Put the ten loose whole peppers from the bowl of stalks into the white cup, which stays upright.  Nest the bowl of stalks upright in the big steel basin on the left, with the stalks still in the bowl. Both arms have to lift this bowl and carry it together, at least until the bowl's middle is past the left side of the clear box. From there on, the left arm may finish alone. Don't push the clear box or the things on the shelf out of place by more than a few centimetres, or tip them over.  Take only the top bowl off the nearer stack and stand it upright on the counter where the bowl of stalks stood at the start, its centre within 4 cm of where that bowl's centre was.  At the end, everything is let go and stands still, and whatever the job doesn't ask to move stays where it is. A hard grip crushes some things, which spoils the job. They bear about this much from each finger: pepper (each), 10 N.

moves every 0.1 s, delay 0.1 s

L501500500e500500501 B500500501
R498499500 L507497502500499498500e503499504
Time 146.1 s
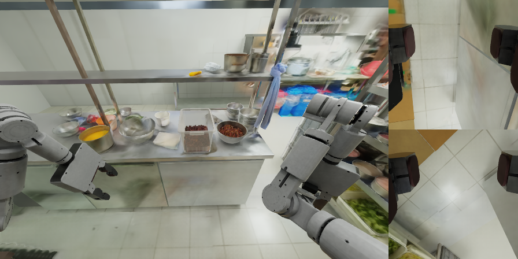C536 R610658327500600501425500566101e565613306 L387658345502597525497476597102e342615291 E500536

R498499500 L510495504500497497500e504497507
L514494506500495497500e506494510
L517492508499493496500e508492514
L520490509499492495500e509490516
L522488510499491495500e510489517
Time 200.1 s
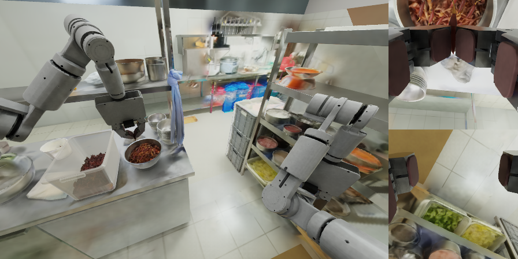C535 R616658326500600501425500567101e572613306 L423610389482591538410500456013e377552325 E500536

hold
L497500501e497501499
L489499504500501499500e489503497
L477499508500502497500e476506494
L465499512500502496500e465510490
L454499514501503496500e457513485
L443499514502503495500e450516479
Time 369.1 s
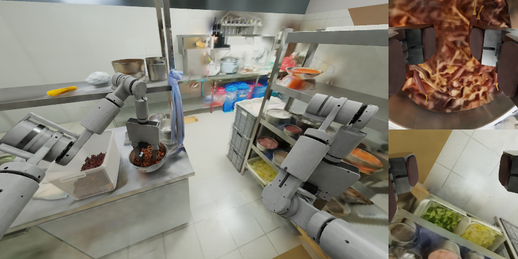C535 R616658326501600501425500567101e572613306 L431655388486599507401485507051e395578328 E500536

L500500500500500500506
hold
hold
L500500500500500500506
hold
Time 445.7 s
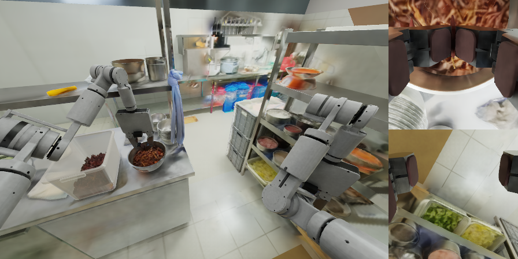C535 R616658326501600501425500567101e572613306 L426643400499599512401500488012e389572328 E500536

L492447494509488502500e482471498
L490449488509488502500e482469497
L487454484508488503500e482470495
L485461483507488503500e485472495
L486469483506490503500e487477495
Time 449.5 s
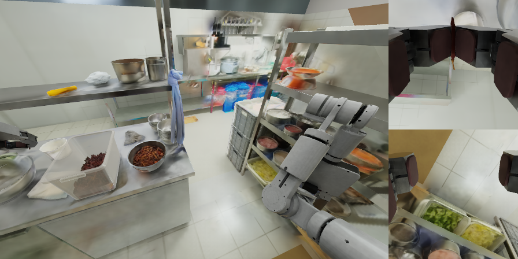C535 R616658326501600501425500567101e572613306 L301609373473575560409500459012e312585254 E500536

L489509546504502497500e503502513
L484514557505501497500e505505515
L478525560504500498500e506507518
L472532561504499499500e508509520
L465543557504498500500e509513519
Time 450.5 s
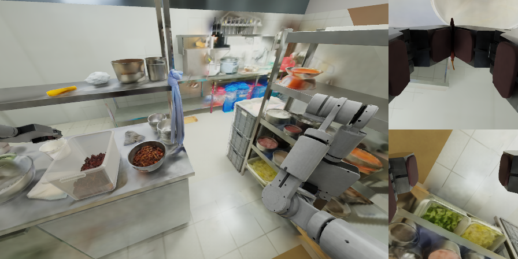C535 R616658326501600501425500567101e572613306 L270641423470565570410505456012e319595270 E500536

L475543504499497504500e508513506
L486527500e505507504
L495511500e502503502
L499503500
hold
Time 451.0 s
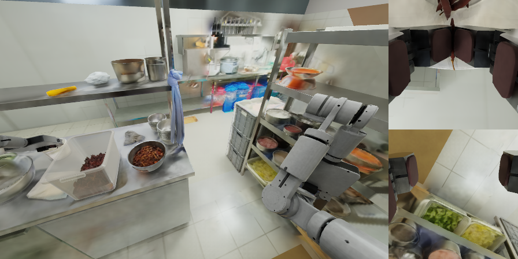C535 R616658326501600501425500567101e572613306 L260657424464565567412500453012e322599272 E500535

hold
hold
L500501500500500500524
L500501500500500500524
L500500499500500500508
L500498499
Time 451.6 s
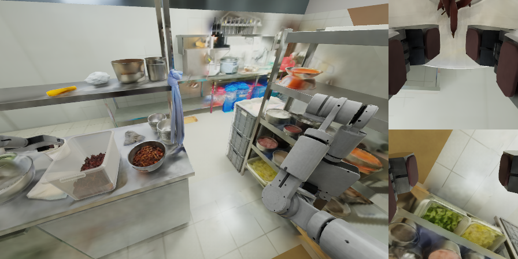C535 R616658326501600501425500567101e572613306 L260657424464564567412500453035e322599272 E500536

hold
L501499499500500500510
L501499498
hold
L501498497500500500483
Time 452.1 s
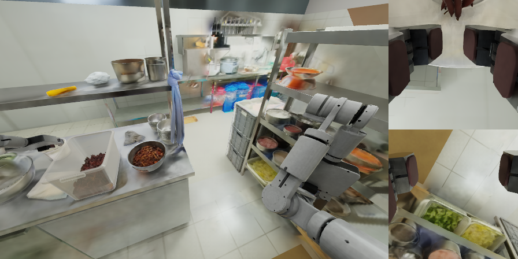C535 R616658326501600501425500567101e572613306 L261656424464564568411500453036e322599272 E500536

L502497496500500500480
L501498497500500500505
L500499499
hold
L500500500500500500506
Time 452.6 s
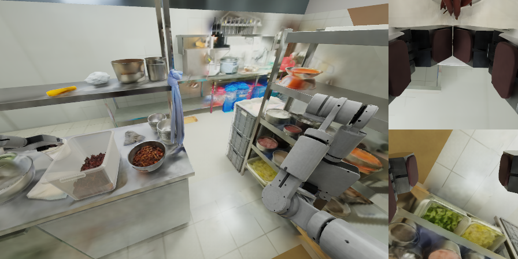C535 R616658326501600501425500567101e572613306 L262655423465564568411500454013e321599271 E500536

hold
hold
hold
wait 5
L503496500e500499500
L511484499500501498500e497495499
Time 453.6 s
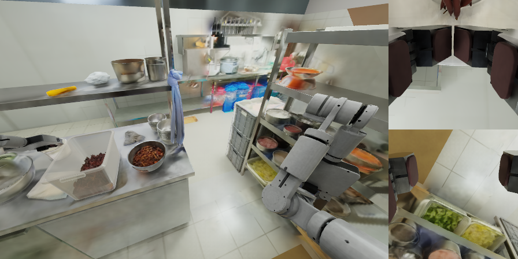C535 R616658326501600501425500567101e572613306 L262655423465565568411500454014e321599270 E500536

L521468497501502497500e494490496
L530454492501503496500e492487493
L537446485500504496500e491484491
L541441476500504496500e490483489
L542442465499504497500e490483486
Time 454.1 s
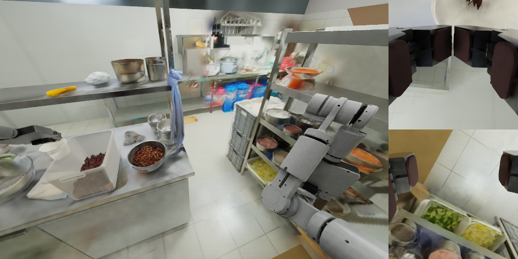C535 R616658326501600501425500567101e572613306 L276637417472567568410505458014e318594267 E500536

L540447455497503498500e490484485
L535454447496502499500e491486484
L530463442496502501500e492490482
L524472441496501502500e493493481
L517481443496499502500e495495484
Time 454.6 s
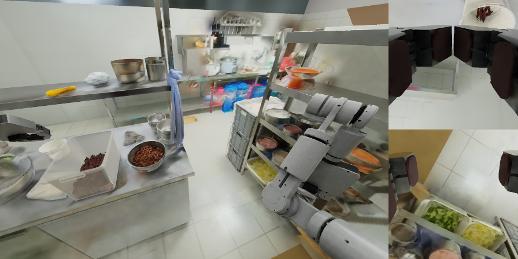C535 R616658326501600501425500567101e572613306 L296614391477573564408505461014e313587259 E500536

L511487451496498503500e496497487
L507493462497499503500e497498490
L503495479e499500493
L500499492e500500498
L500501498
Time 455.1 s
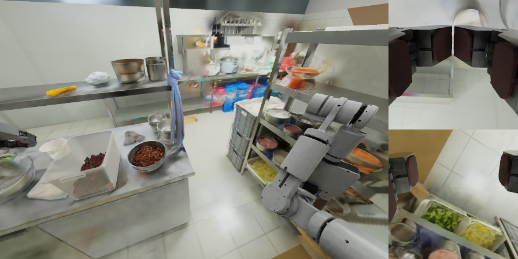C535 R616658326501600501425500567101e572613306 L301609371474575560408500460014e311585253 E500536

hold
hold
hold
L504500503499500499500e501499507
L516501512499500497500e503497517
L533502523499501495500e506494529
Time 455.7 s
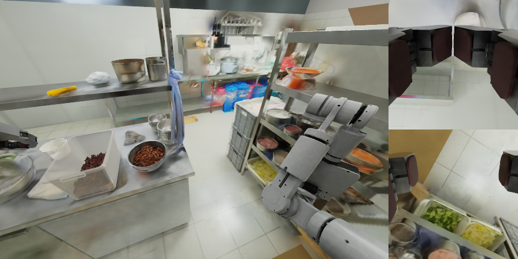C535 R616658326501600501425500567101e572613306 L303610372475576560408501460014e312585256 E500536

L550502532498503493500e510491541
L566502538497504491500e515487552
L578501539495503491500e522483560
L589500538493503492500e530478566
L597498534493504493500e539476567
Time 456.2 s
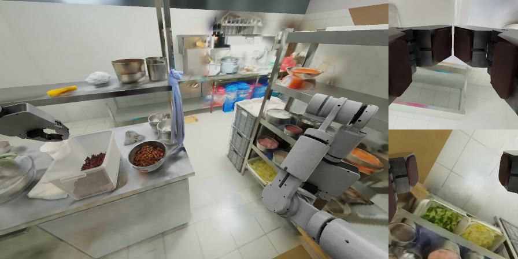C535 R616658326501600501425500567101e572613306 L334611389488582555408512462014e320579280 E500536

L602498527492503494500e546474565
L604498518491502496500e554471562
L601497509491501498500e560470556
L596497501491501500500e564470549
L589498495492500503500e567471541
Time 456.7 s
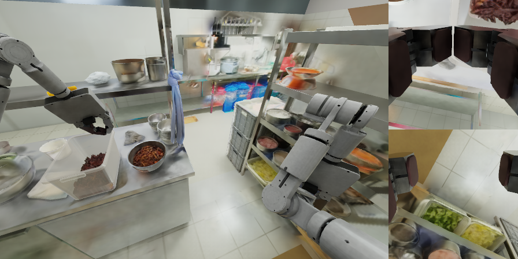C535 R616658326501600501425500567101e572613306 L386610399497591542409514462014e346565311 E500536

L580498490493499504500e566473533
L569498486494499505500e562477524
L556499484495498505500e555481517
L544500486497498505500e545485511
L531500489498498504500e533489506
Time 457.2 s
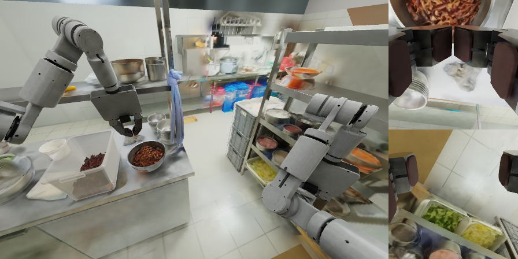C535 R616658326501600501425500567101e572613306 L422610392489595531409504458014e376553325 E500536

L518500493e520494503
L507500497e507498501
hold
hold
hold
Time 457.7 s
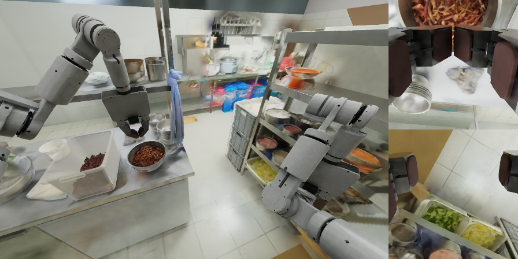C535 R616658326501600501425500567101e572613306 L428610390486595529410500457014e384551327 E500536

hold
L502503503499501500500e501502501
L507513509498505498500e503510502
L512526516496509495500e503522503
L514539521494511494500e505530504
L513549523493513494500e507534503
L510556521492513493500e507537502
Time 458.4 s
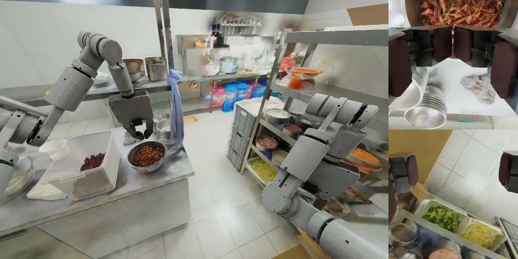C535 R616658326501600501425500567101e572613306 L432622398496597525405504470014e385560328 E500536

L506559517493512494500e506536500
L502556512494510495500e505532499
L500547507495508496500e505525498
L500530503497505498500e503516499
L500513500e502506500
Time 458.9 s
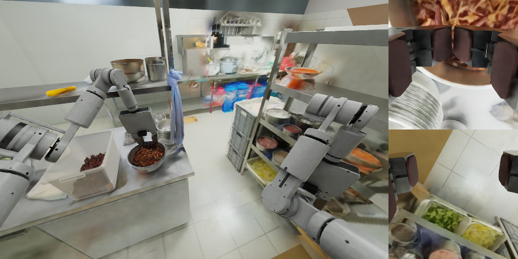C535 R616658326501600501425500567101e572613306 L434648405508599514401510488014e388575328 E500536

L500503500
hold
hold
hold
L500503497500492500540
L500507494500484500540
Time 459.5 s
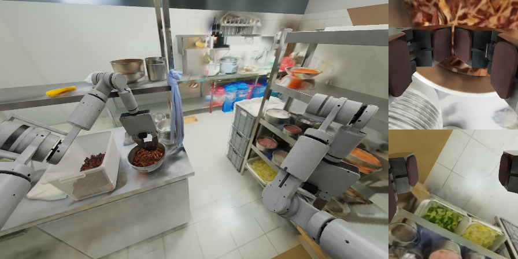C535 R616658326501600501425500567101e572613306 L434650405508599514401510486027e388577328 E500536

L501508493500482500526
L500508493500482500511
L500509496500491500500
L500511498500499500505
L500509500
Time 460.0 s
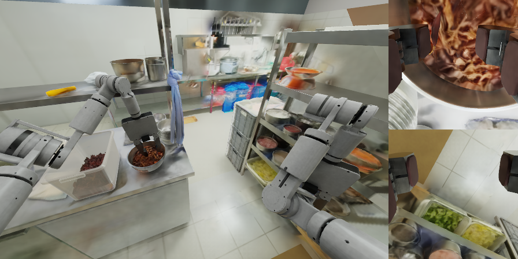C535 R616658326501600501425500567101e572613306 L435654403505599515408510463063e388581327 E500536

L500507500
L500504500
L500503500
L498502499500500499492
L496502498500500498492
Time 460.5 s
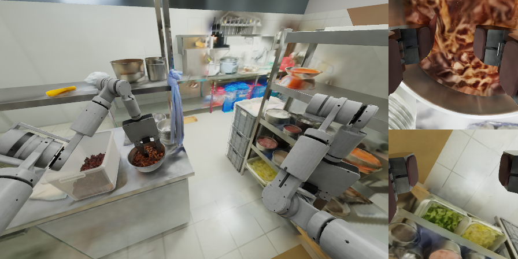C535 R616658326501600501425500567101e572613306 L435656403505599516408511463058e387584326 E500536

L494502498501499498496
L495501498501499498492
L495502498501500497500
L495502499501500497492
L494502498501500497483
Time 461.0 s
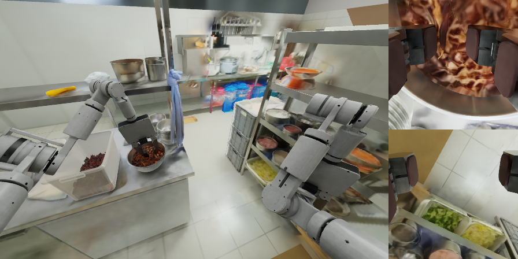C535 R616658326501600501425500567101e572613306 L432656402510598518409516462036e381587325 E500536

L495502498501500497505
L496502499
L499501500501500499505
L500495500
L499490500
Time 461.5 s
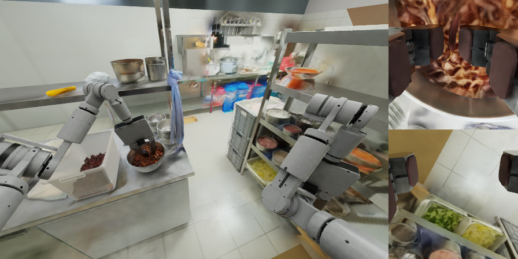C535 R616658326501600501425500567101e572613306 L431657402513597519409520463030e378589323 E500536

L499489503498500505492
L498491505496500510493
L500491506495500512491
L500491506495500512495
L501494504497500507505
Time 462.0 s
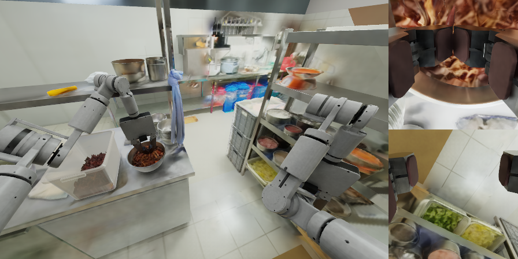C535 R616658326501600501425500567101e572613306 L430653403500599513408505462015e388580327 E500536

L502497502
L500499500500500500506
hold
hold
hold
